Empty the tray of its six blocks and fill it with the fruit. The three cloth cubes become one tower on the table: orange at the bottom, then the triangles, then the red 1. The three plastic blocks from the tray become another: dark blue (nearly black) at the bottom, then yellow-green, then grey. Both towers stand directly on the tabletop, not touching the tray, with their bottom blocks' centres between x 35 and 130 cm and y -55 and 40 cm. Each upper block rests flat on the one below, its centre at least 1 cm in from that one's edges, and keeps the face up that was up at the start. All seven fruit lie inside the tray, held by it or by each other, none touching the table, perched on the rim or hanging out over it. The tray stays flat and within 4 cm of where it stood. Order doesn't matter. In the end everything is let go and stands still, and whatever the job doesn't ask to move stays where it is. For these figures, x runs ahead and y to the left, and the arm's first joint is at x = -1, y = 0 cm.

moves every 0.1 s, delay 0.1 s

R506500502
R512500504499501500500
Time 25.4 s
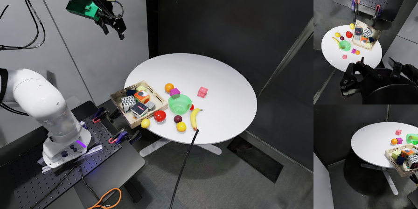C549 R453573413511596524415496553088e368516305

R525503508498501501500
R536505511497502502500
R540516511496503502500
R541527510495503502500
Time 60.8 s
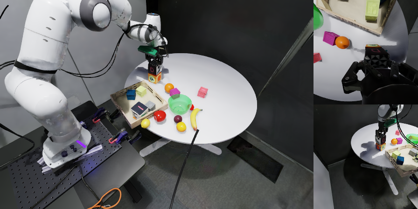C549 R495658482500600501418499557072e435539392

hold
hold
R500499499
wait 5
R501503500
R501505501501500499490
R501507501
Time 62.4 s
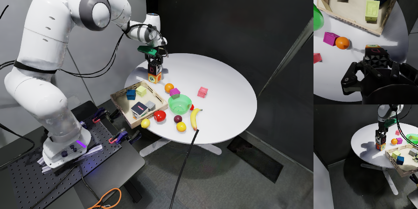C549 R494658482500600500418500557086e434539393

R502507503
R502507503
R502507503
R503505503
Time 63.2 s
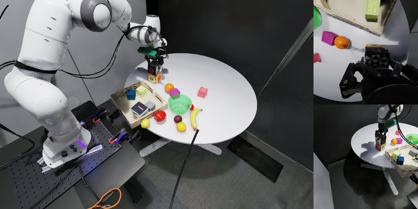C549 R495660483501600501418500557089e434540393

R498493497499500501500
R495488493497500502500
R495473492497500502500
R494459492497500502500
R491449478497500502500
R487445465497501502500
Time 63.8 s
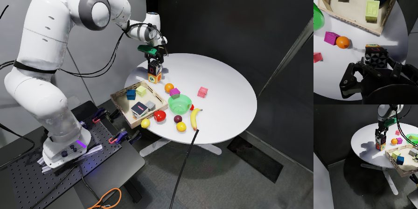C549 R495653482500600500418500557089e433536391

R484458451498501502500
R480472441
R477484436
R480491449
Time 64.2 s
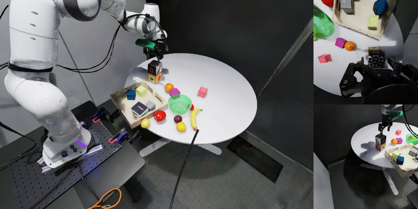C549 R493643471500600498419501559089e429527384

R481493451
R481494451501499501500
R481494446
R484494455
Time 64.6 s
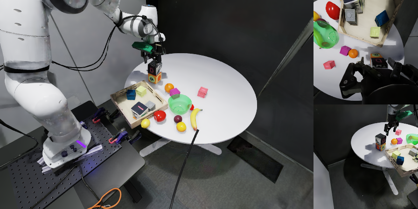C549 R489644459500600497420502560089e425521377

R484493454502498501500
R483492452503498501500
R482493448503498501500
R484492456502498501500
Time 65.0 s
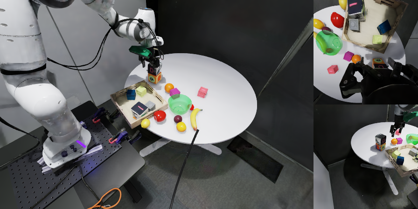C549 R486644447500600498420502560089e422515370

R483492455
R482492454502498501500
R482493450503499501500
R485493458503499501500
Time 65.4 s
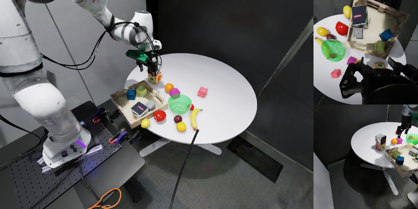C549 R483643435500600498420502561089e418511363

R484492456503499500500
R483492455503499500500
R482493450503498500500
R485493459
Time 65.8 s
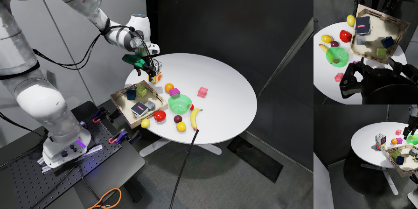C549 R480643423501600499421501561089e413508356

R485495457
R485498456502499500500
R484501451
R486500458
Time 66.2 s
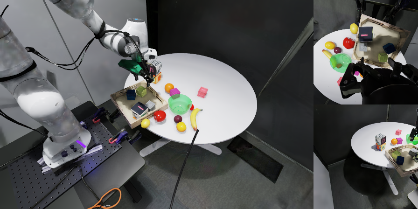C549 R477645412500600499422501562089e409506350

R487505458
R488510459
R487516456
R490513464
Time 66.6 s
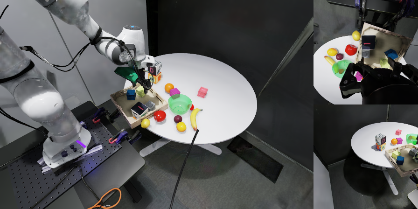C549 R474649401500600500422500562089e407505346

R492519471501498500500
R494521479
R496524483
R497525486
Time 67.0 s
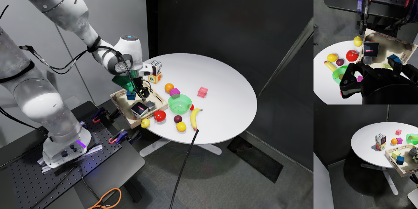C549 R472655395500600500422500562089e408506346

R499522488
R501518492501499500500
R502515494
R502512496
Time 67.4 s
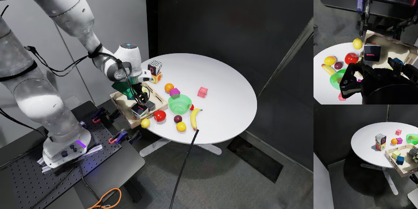C549 R471661393501600500421501562089e412507350

R501511496
R501510496
R501510497
R501509497
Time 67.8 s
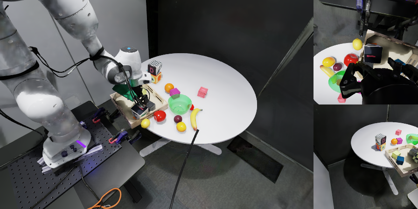C549 R471664392501600500421501562089e415508352

R501507498
R501504498
R501501499
hold
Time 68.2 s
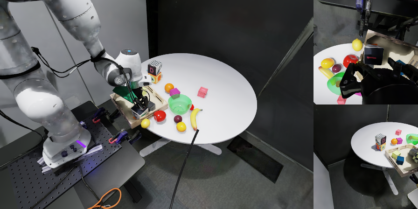C549 R471667392501600500422501562089e417508354

R501498500
R501498500
R501498500
R501498500
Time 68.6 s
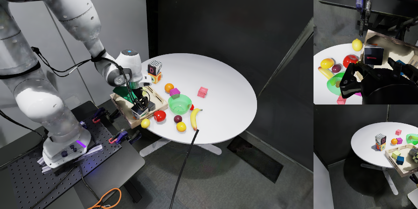C549 R471667392500600500421500562089e417509354

hold
hold
hold
hold
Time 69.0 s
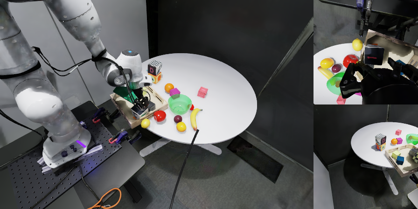C549 R472667392500600501421500561089e417509354

hold
R501503501
R502507501500499499500
R502511501
R501516500
R500519499
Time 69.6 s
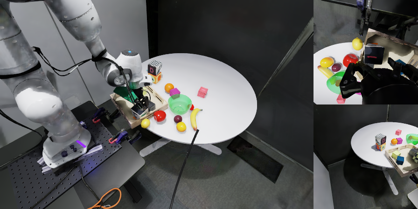C549 R472667392501600502421500561089e418509355

R500521499
R501522499
R501522500
R501521500
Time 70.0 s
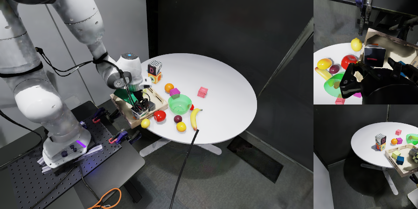C549 R471672392501600501421500561089e421511358

R501520499
R501515499499500501500
R501512499
R501508499
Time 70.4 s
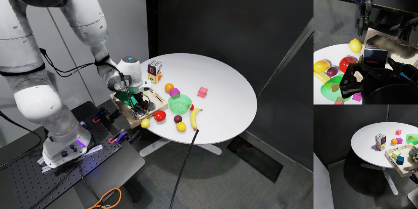C549 R471675392501600501421500561089e424512360

R501506500
R501505500499500501460
R501505500499500501460
R501505500499500501460
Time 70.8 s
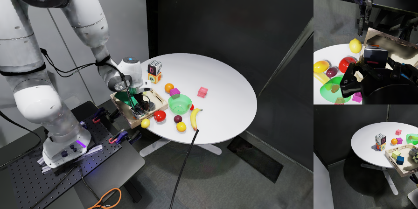C549 R471675392501600501421500561077e425513361

R500504499499500501460
R499503499500500500460
R499502499500500500460
R499502499500500500460
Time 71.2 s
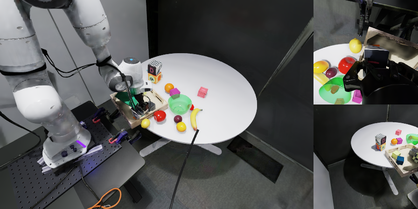C549 R472676392500600501421500561064e425513362

R499501499500500500460
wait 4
R490497496498500503490
R481493492496500505490
R474481493496500505490
R468469494496500505490
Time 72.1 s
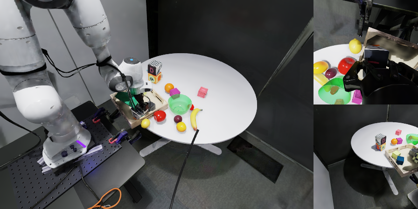C549 R470676392498600499421499561064e423512360

R466451498496500504490
R468436501
R479422503500500499490
R487413501
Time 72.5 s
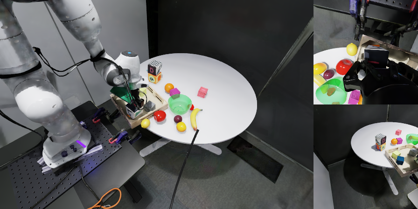C549 R463665393494600496420497560064e413508352

R495411503501500496490
R499412507501501496490
R505420519501501496490
R511427531501500496490
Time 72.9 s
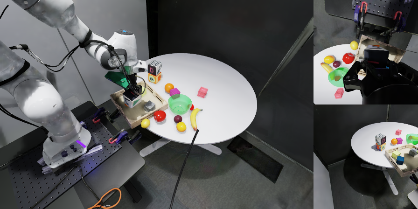C549 R464642396495600499419497559064e398504337

R514446539500500496490
R515462543499501497490
R514475544
R510486532497502500490
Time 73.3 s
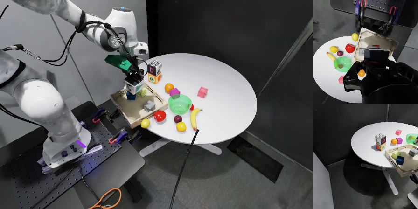C549 R468629408500600502418499558064e394504334

R512492534497502501490
R513495537498502501490
R515494544
R511494536
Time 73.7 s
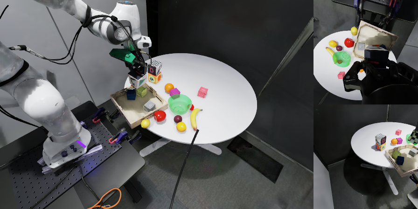C549 R473628418501600502418499557064e399504341

R512495538
R512495540498502501490
R513494544498502501490
R514494548498502501490
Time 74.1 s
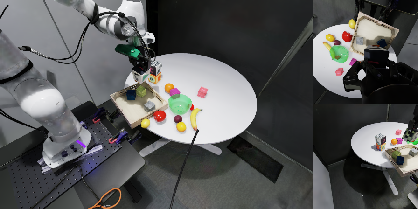C549 R477628428501600502417499556064e406506349

R515495549498503501490
R515495548497503501490
R516495549497503501490
R516495550497502501490
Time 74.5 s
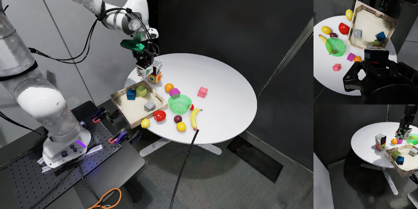C549 R481628442501600503417499556064e412508358

R516495549497502501490
R517495549497502500490
R518495549497503500490
R518495548497503500490
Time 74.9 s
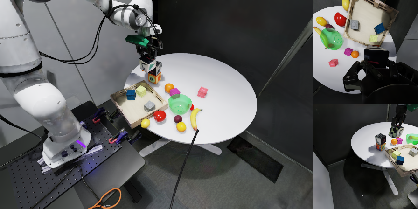C549 R485628456500600503417499555064e418513367

R518496548497503500490
R518497549497502500490
R518498548497502500490
R518500546497502499490
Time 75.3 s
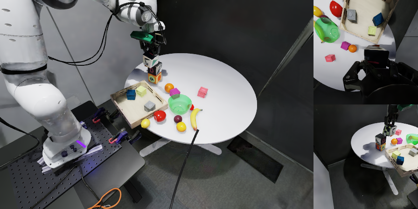C549 R490628469499600503416498555064e424519376

R516502542497503499490
R514503536497503499490
R512502530497503499490
R510499523497503499490
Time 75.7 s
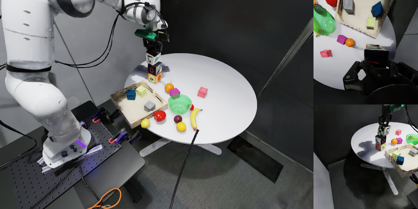C549 R494631480499600503416497555064e429526383

R507500515497503498490
R504501509496503498490
R502502505496503498490
R501502503496503498490
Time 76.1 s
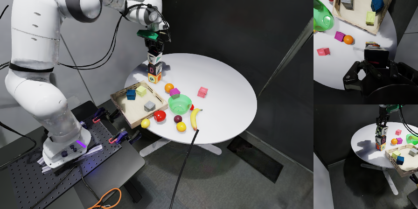C549 R495634483498600503416497555064e431530386

R501502502497503498490
R501502501497502498490
R502501502497502497490
R502498502498502497490
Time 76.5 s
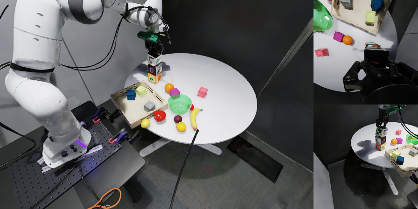C549 R495637483497600502416497555064e432532387

R502495503498502497490
R503494503498502497490
R503493503498502497490
R503493503498502497490
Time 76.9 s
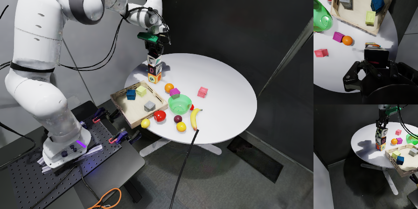C549 R495637483497600502417497555064e432532388

R502494502498502497490
R502496499497502497490
R502498497497501498490
R502500496
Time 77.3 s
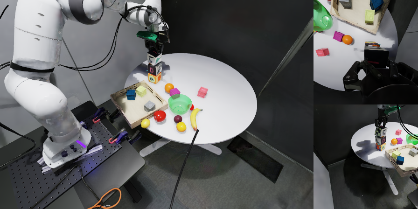C549 R495635484500600501418499557064e431532388

R502500497
R502501498
hold
hold
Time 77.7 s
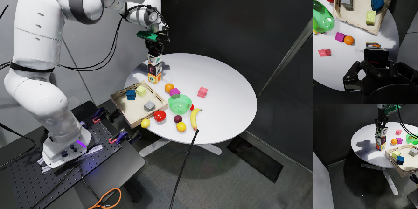C549 R496636484500600500418500557064e431532389

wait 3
R500502501
R501504503502500499490
R501506503
R501507503
R501506503502500499525
R501505503502500499525
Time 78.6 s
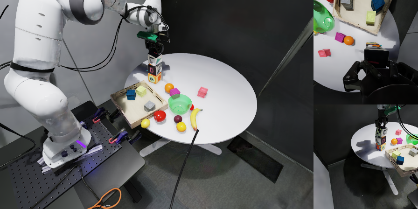C549 R496637483500600499418500557064e431533389

R501503504502500499525
R502502504502500499518
R502501504502500499510
R501502503
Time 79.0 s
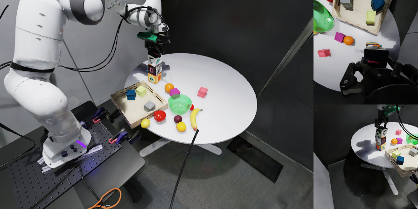C549 R496637484500600500418500557088e431533389

R500502502
hold
hold
hold
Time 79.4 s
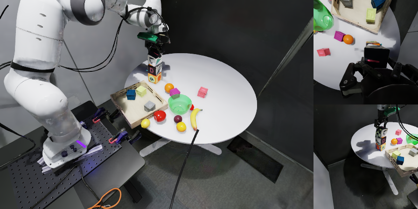C549 R496638485501600501418500557088e431533389

R498500499
R498499499
R499499499
R496494495499500501500
R494488491497500502500
R493474490497499502500
R492460488497498502500
R483450477498495502500
R475445466498493502500
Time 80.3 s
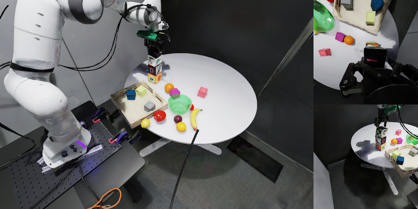C549 R495631484500600500417500556088e429530387

R467456456498491502500
R463468449498491502500
R461479446498491502500
R470488456499492501500
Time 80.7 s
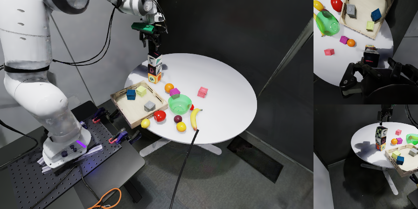C549 R487620474499600499414500551088e424521378

R471492458500492501500
R472494458501492500500
R469495455501492500500
R475494463501493500500
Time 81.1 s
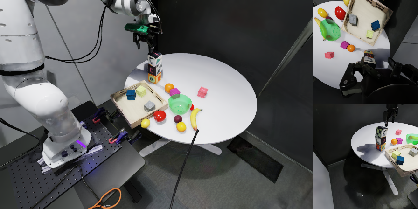C549 R479620464499600498411500546088e417514370

R474495462501493500495
R473496461502492500495
R471499458502491500500
R477498465502493500500
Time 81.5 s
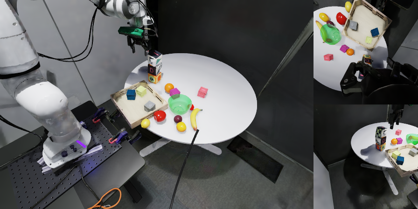C549 R471620455499600498409500541083e412510362

R476503466502493500500
R476509466502493500500
R473515463502492500500
R479511471502494500500
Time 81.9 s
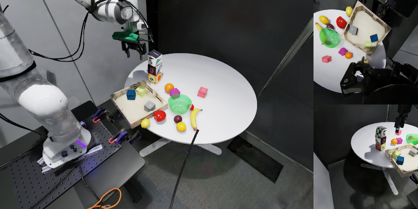C549 R464624446500600498406501535083e407507355

R481516474502494500500
R483521477503493500500
R483529476503492500500
R487523481502493500500
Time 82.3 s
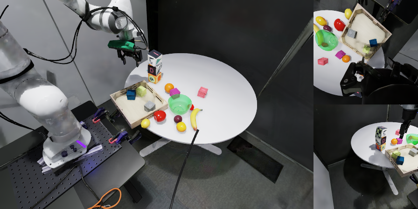C549 R459632439501600499405501530083e404506352

R488526484502494501500
R490528487502493500500
R490535488502492501500
R493529491501494501500
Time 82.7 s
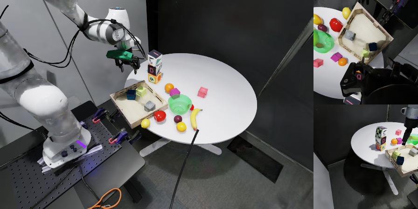C549 R456641434501600500403501525083e405506353

R495534494501494501494
R497537497501493501494
R498543498501492501495
R499535498500494501500
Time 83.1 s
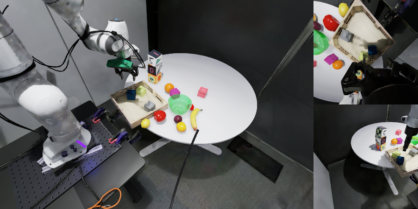C549 R453652432501600500402500520077e408508357

R500535500500494501500
R502533502500494500500
R503531502500493500500
R503529502500494500500
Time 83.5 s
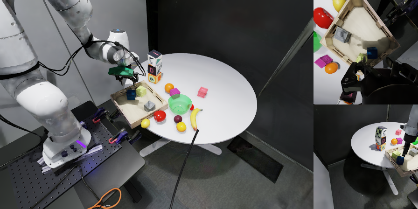C549 R452663431500600500401500516077e413511364

R504523502500495500500
R505518503500496500500
R506514503500496500500
R507511504500497500500
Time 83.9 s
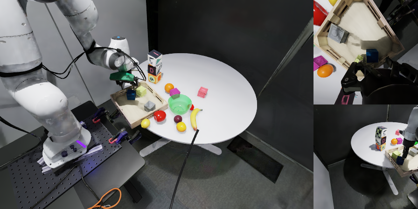C549 R451669430500600500401500513077e416513369

R508510504
R508509505
R508509505
R508509504500497499500
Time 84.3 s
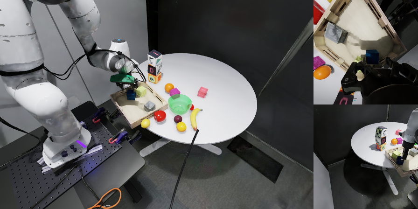C549 R451672430499600500401499512077e418515372

R509507504
R509504504
R509501504
R509500504
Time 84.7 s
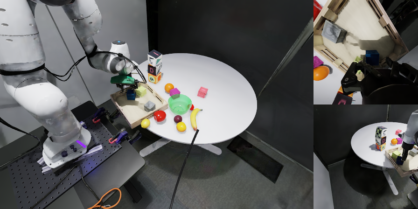C549 R451674430500600500401500511077e419516373

R509499504
R508500503
R505500502
hold
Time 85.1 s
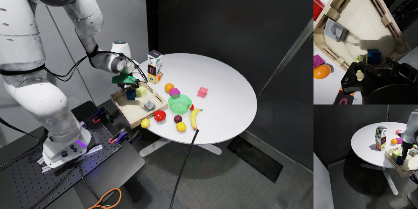C549 R453674431501600501401500510077e419516373

hold
R498500499
R498500498
R499499498
